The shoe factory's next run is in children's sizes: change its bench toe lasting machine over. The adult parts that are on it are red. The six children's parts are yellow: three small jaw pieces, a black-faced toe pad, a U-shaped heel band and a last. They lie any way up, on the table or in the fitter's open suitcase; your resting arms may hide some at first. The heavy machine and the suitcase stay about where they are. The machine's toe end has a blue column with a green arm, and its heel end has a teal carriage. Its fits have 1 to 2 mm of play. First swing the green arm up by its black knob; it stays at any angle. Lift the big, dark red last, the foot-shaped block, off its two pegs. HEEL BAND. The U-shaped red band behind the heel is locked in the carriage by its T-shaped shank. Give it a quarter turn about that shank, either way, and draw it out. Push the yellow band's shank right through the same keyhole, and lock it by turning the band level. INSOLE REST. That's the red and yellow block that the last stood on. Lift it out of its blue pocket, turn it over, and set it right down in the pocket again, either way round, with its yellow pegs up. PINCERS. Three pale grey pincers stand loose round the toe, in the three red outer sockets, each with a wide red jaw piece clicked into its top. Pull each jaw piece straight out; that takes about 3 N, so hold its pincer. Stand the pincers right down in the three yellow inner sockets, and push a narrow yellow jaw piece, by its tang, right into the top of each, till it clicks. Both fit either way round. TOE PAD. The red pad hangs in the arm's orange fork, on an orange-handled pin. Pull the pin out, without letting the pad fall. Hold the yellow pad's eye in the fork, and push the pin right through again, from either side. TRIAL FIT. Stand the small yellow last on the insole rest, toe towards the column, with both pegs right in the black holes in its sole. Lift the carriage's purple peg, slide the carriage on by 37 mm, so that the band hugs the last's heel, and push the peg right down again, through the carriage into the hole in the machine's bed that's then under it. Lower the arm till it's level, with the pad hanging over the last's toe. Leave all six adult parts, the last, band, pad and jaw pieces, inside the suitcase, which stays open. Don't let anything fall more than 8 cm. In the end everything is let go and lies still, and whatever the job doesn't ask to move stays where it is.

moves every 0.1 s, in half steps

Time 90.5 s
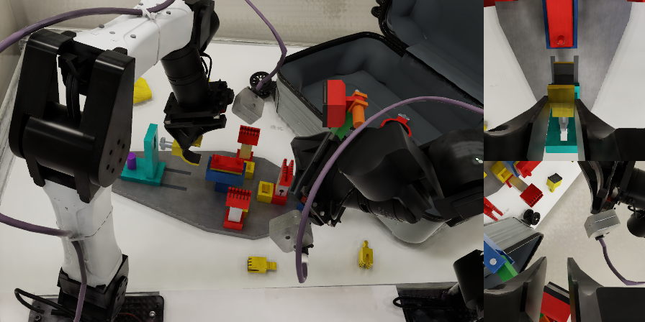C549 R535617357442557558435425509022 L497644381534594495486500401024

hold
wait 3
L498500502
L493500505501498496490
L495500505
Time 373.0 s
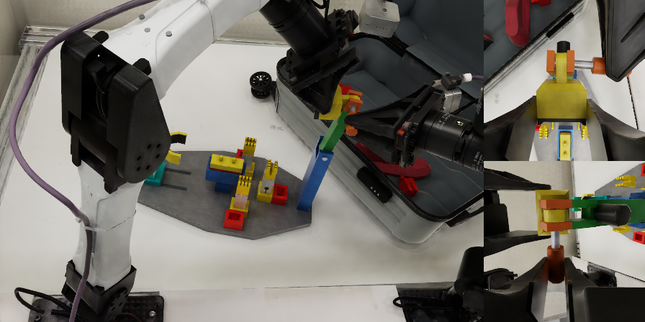C549 R553606364430528566534594495016 L548605374576565492489500401046

R492514469496490497490
R488508471498486498490
R488508471498484498490
R490506469498484498490
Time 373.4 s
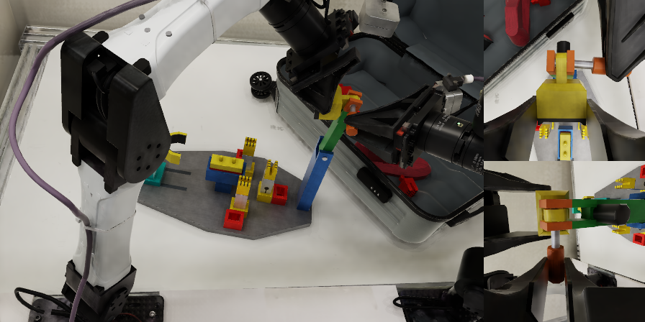C549 R553606364431528567534594495015 L548605374576565492489500401046

R492502469498484500490
R492502469498484500490
R492502469498484500490
R490504469498484500490
R490506471498484498490
R488508473498486498490
R492504485498490500490
R494502497
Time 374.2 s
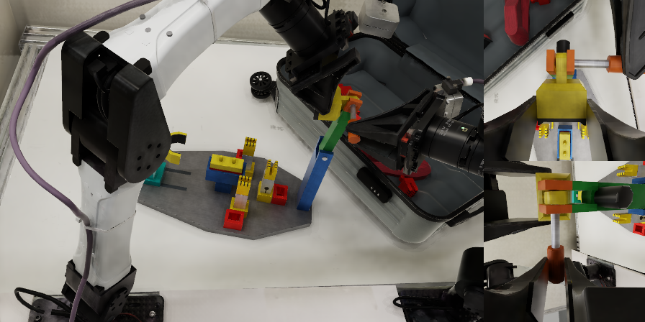C549 R553606360428529563534594496016 L548605374575565492489500401046

R494502499
R494502499
R494502499
R494500499
R494502501
R496502503
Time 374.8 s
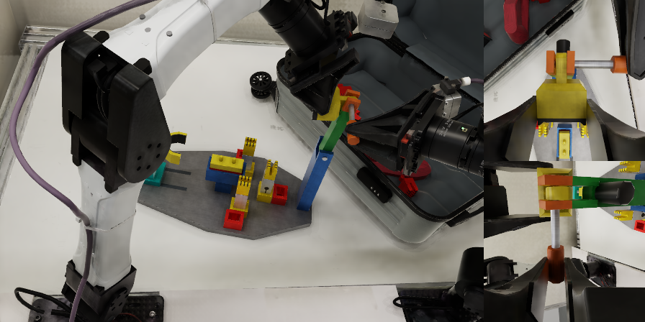C549 R553606360426528561534594497016 L548606374575566492490500401046

R499502506 L502496500
R501502506 L504496499
R503502510502506500490 L504496499
R504502514502508500490 L504496499
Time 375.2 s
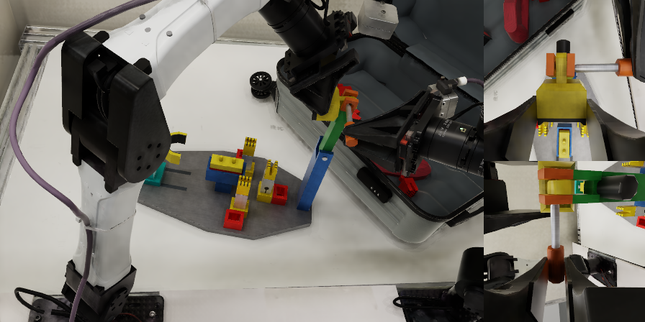C549 R552606359424528559533594497016 L548606374575566492490500401046

R506502513502508498490 L504496499
R506502511502508498490 L504496499
R506502511502508498490 L502496500
R505502509502508498490 L497494496498500500490
R505502509502506498490 L491492493498500502490
R505502509502506498490 L493488495
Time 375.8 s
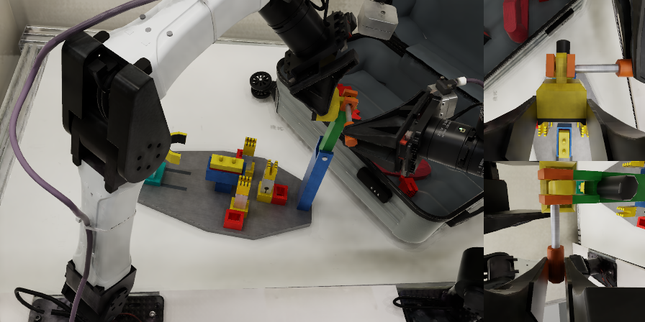C549 R552606359425528559533594497016 L548606374574566492490499401046

R505502509502506498490 L493482495500498502490
R505502507 L498480498502500500490
R503502506 L500478502506500497490
R503500504 L498480502
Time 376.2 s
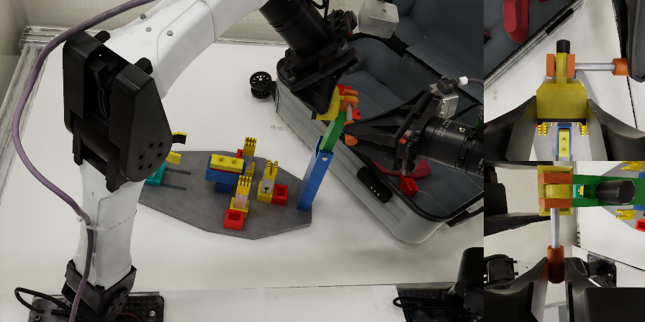C549 R552606359426528561533594498016 L547605374574566492490499401046

R503502504 L500482502
L500482502
L500482502
L500482502
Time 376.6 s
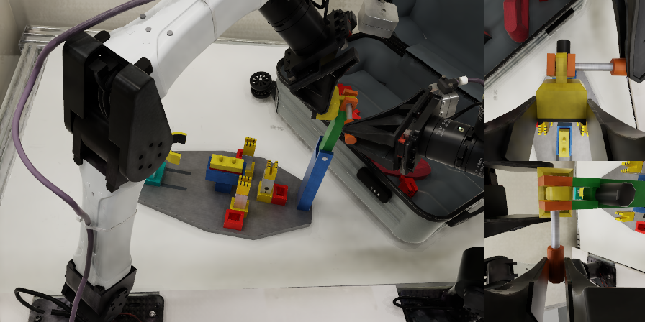C549 R552606360426528561534594498016 L547605375574566492490499401046

L500482502
L500484500
L500490502
L502494502
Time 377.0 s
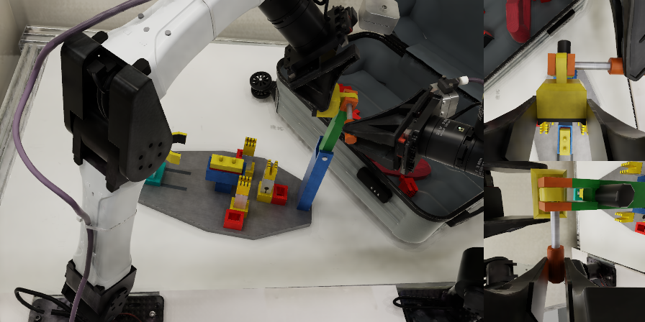C549 R552606360426528562534594498015 L547604375575566493490500400046

L500494502
L500496502
L502496502
hold
L502496500
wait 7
L500498502500498500490
L500500502498496500490
hold
hold
hold
hold
hold
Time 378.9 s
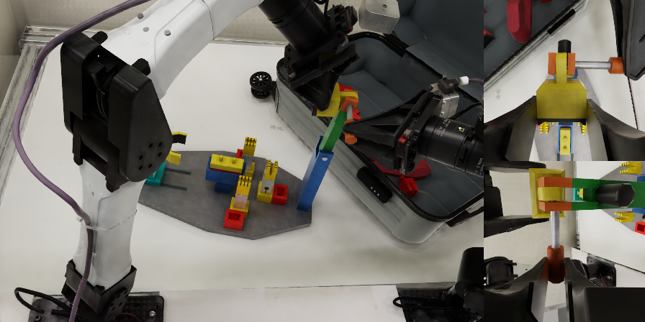C549 R552606360426528562534594498015 L547604375575566493490501400046

hold
L494498499502502498490
L488496498503506494490
L481500496503504494490
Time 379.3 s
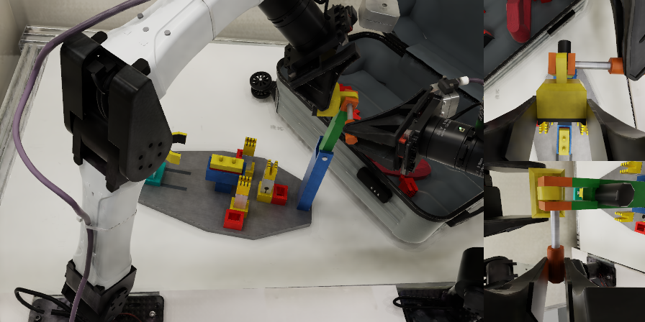C549 R552606360426528562534594498015 L547603375575566493491500400046

L479504495501504494490
L486508500502500500490
L501512506499496506490
L511514505499498506490
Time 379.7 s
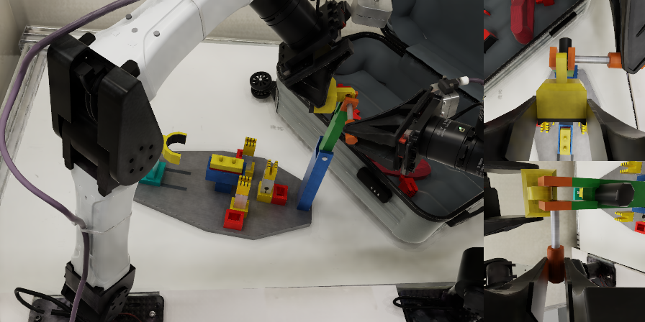C549 R552606360426528562534594498015 L546602375577564494491502400046

L515512504499498506490
L509516505499500508490
L503522504499500510490
L499526504497498510490
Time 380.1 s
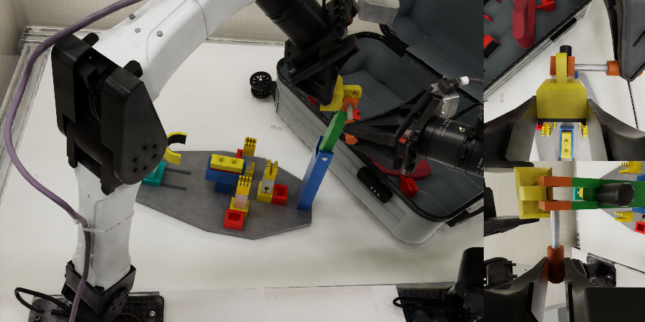C549 R552606360426528562534594498015 L547600375578563494491502400046

L494526503497498510490
L494526503497498510490
L494528503498498512490
L495528505498498512490
L495528505497498510490
L495526505497498510490
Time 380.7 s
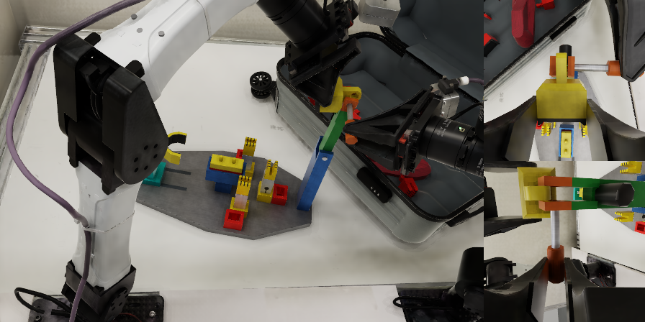C549 R552606360426528562534594498015 L547601375577564494491502400046

L494520503497498508490
L494518503497498506490
L496512503
L496506503
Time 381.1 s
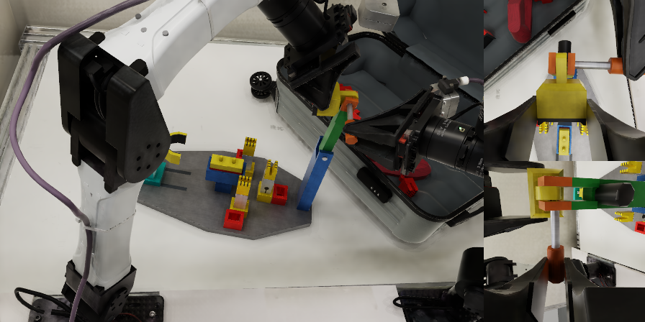C549 R552606360426528562534594498015 L547603375575566494491500400046

L498504502
L498504502
hold
hold
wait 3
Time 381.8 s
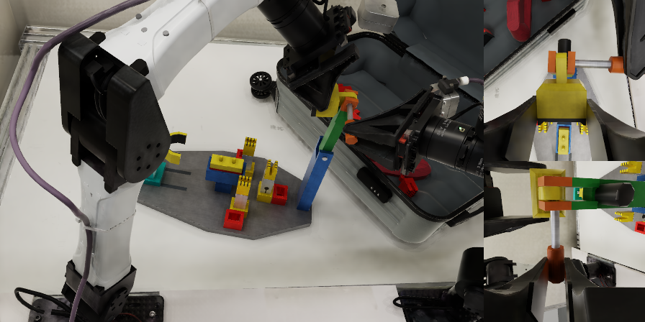C549 R552606360426528562534594498015 L547604375575566494492500400046

hold
hold
L502500500500500500490
L502500500500498502490
hold
L500500502502500502490
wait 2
L500496502
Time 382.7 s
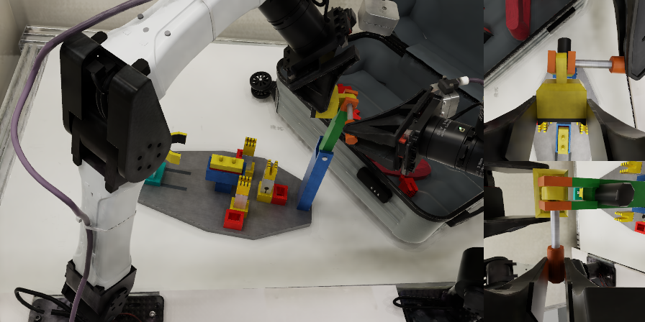C549 R552606360426528562534594498015 L547604375574567494492500400046

L500496502
L500496502
L500494502
L500494502
L500494502
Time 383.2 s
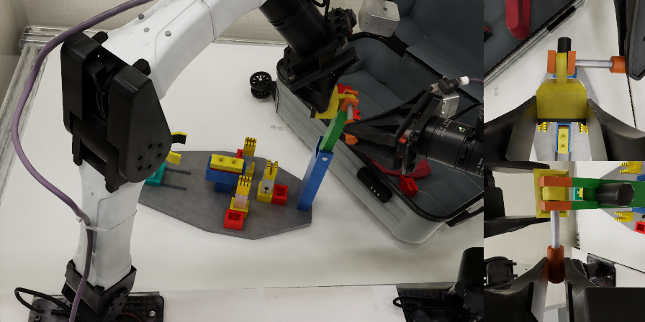C549 R552606360426528562534594498015 L547605375574567494492500400046

L500494500
L502494500
L502494500
L502494500
L502496500
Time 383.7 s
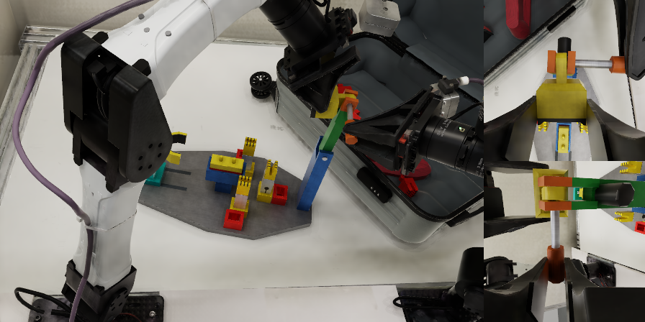C549 R552606360426528562534594498015 L547604375573568494492500400046

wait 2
R496498503500496500490
R491496505502492502490
R491496511502492502490
R492496515502492502490
R492488519504494501490
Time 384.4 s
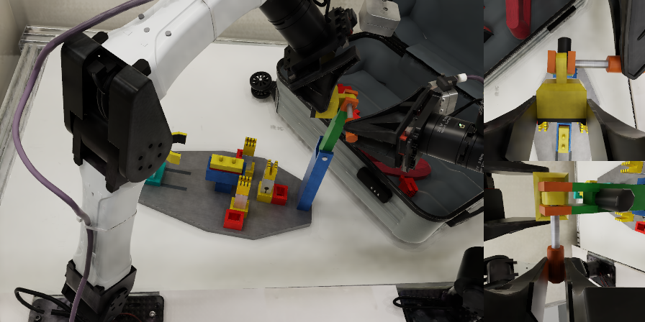C549 R552606361425528560533594498015 L547604375573568494492500400046

R493480521506496503490
R493482523506496503490
R493482525506496503490
R493482527507498505490
